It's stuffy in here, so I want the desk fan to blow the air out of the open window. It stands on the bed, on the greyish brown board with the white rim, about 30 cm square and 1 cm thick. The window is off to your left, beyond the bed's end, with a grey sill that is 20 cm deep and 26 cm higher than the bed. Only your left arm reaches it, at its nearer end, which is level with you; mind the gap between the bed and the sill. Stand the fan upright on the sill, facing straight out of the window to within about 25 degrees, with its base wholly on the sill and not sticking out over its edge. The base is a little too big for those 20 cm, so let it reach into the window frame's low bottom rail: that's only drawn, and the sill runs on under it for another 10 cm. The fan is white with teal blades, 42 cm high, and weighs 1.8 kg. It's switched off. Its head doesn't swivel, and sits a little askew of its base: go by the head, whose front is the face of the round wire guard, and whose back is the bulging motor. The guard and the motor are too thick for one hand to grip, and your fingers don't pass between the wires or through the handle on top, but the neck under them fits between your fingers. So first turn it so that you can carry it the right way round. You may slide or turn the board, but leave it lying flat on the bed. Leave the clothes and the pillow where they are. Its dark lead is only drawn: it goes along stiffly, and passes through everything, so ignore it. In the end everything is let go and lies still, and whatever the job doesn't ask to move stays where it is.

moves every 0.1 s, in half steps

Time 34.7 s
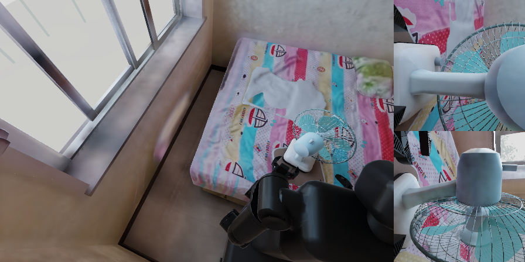C559 R656740326471521593596502529095e717677221 L630761354570520569571491431095e532710259

R561496470495492499500 L537510488502500499500
R562498471496494498500 L526506492
R554500474 L515504494e490504531
R549500477496498498500 L504502500e476502539
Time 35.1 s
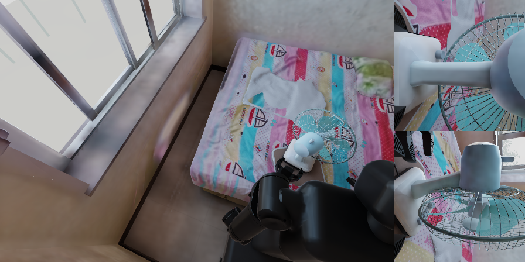C559 R667739320468523592594502533095e722668219 L634762352569520570572491431095e534711262

R540500482
R533498486497498499500 L505498497
R525500488
R522502490499498498500 Le486500524
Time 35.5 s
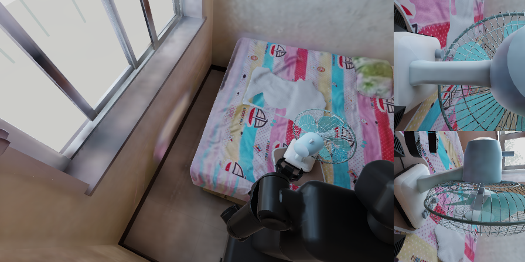C559 R673738318467525591594502534095e724664218 L634762352569520569572491431095e532711264

R516502491 Le484500528
R514502492
R514502492497500499500
R512502493
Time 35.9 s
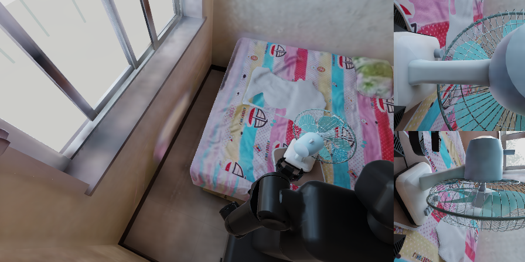C559 R676738316466526591594501534095e724662217 L634762352570519569571491431095e530711267

R512500493 Le488498523
R509500492 Le487498526
R508502493
R502504496
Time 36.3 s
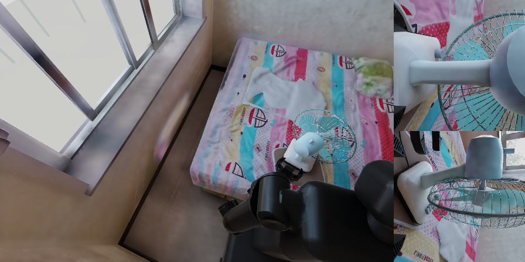C559 R677738315466526591594501535095e724661217 L634762352570520569571491431095e529711269

hold
hold
hold
hold
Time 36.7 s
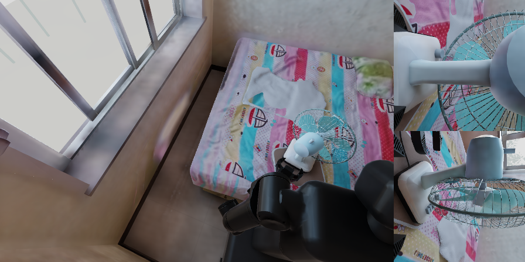C559 R677738315466526590594501535095e724661217 L634762352570520569571491431095e529711270

hold
hold
L515506510501494497492
L530510520501490497492
L547512530500488500493
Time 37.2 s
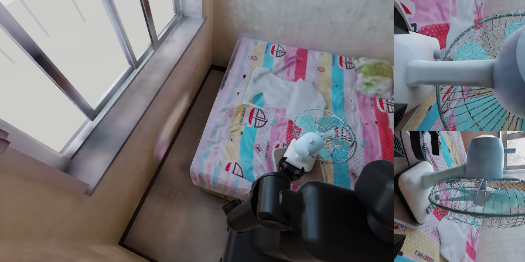C559 R677738315466526590594501535095e724661217 L637763354567519572574490433091e533712270

L553514541500486500500
L556514546499488498500e575506549
L551516549500490500500e572500560
L545512550503494501500
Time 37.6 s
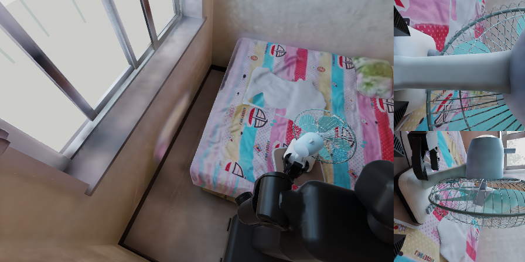C559 R677738315466526590594501535095e724661217 L648766364560518578580490441086e549713279

L542508545
L525510532
L513510523e521492536
L506508510498498501460e507496528
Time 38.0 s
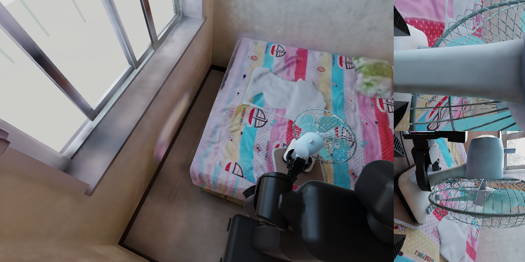C559 R677738315466526590594501535095e724661217 L652767370559518579581489442087e557712285

L503508501499500503460
L501506495499500503460
L496508498499500503460
L497508499498500501460
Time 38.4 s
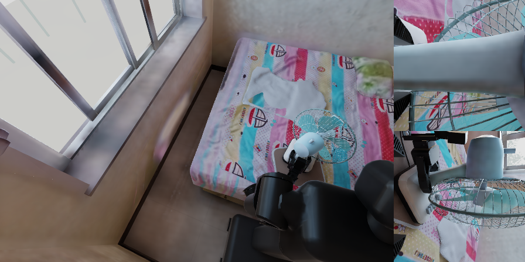C559 R677738315466526590594501535095e724661217 L653767370559518579581490442066e557712287

L496508500498500501460
L496508500
L497508499
L497508499
L497504499
L497500499
L497496499
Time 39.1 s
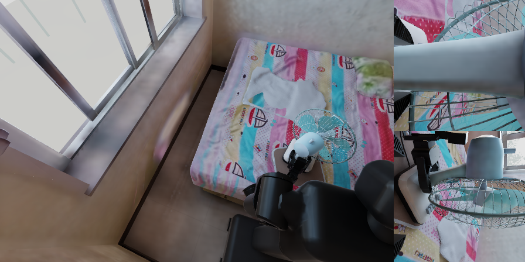C559 R677738315466526590594501535095e724661217 L653767370559518579581490442066e556712287

L497492499
L496488500e477498520
L496482500e475498524
L497474502
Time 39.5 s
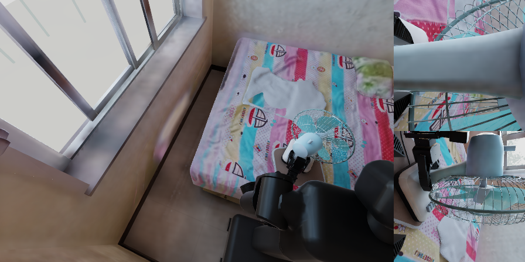C559 R677738315466526590594501535095e724661217 L651767370558521579581490442066e552712289

L498468504
L499460505
L501454506504500495490
L502446508505500493490e473494520
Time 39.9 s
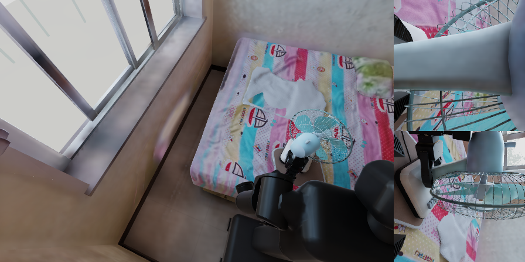C559 R677738315466526590594501535095e724661217 L648766370557524579582492443066e546712290

L505440509507500492490e472494523
L510432510507502492490
L515428510507502489490
L519432510509502488490
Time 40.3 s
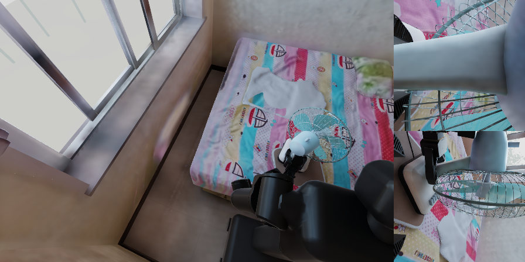C559 R677738315466526590594501535095e724661217 L645763371557525579582493443065e541711293

L522442506507502489490
L522450506507502489490
L522450506507502489490
L520450507506502487490
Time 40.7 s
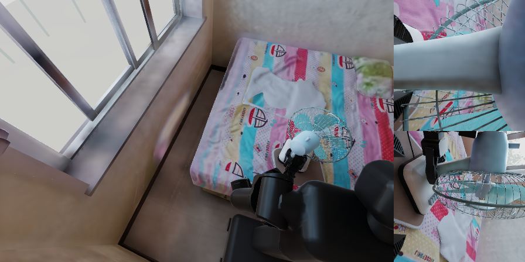C559 R677738315466526590594501535095e724661217 L646763371557524578582493443064e541711293

L521450509507500489490
L517456509506500490490
L513472506503500494490
L505484504
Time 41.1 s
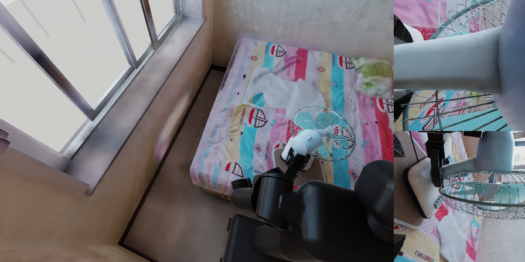C559 R677738315466526590594501535095e724661217 L648757371558520579581491442064e541711293

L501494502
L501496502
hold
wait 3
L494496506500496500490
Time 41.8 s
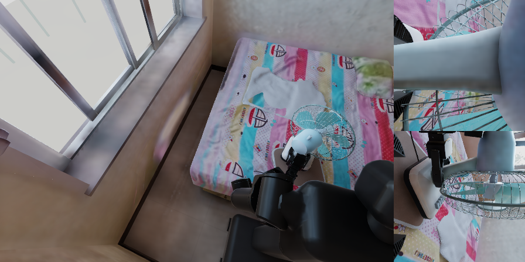C559 R677738315466526590594501535095e724661217 L648757372558520579581491443064e541711293

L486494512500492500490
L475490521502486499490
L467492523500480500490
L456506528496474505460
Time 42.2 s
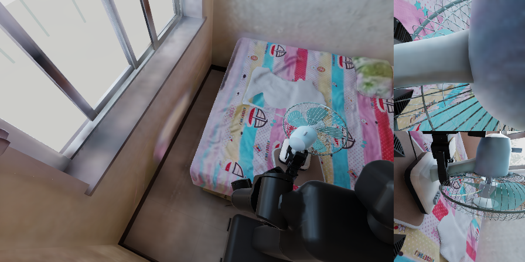C559 R677738315466526590594501535095e724661217 L642754377548519586588491453060e542711293

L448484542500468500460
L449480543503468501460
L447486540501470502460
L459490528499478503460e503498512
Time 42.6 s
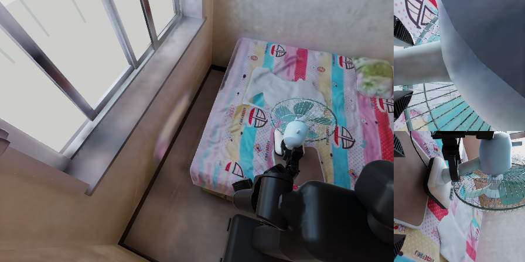C559 R677738315466526590594501535095e724661217 L631750386527518595596490474063e544711292

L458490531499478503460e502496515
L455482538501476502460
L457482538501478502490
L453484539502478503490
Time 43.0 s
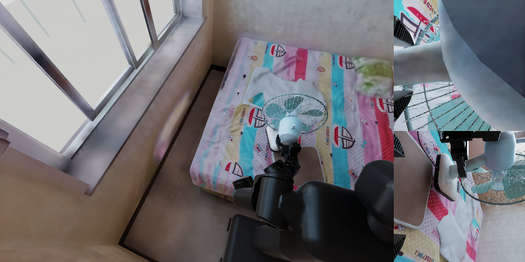C559 R677738315466526590594501535095e724661217 L622746393511517598599490491063e545710295

L451484540502476503490
L448484542502476503490
L444484544500478504490e500492528
L443484545500478504490e497490532
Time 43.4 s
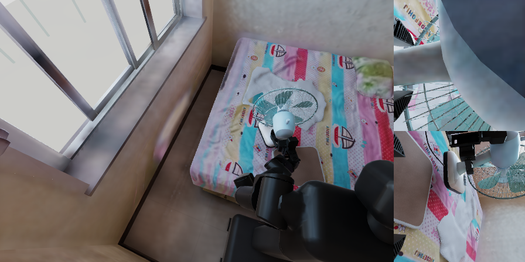C559 R677738315466526590594501535095e724661217 L612743400493517598599489509063e547710298

L446482543501480506490
L446480543501482506490
L440484544500484504490
L440484544500484504490
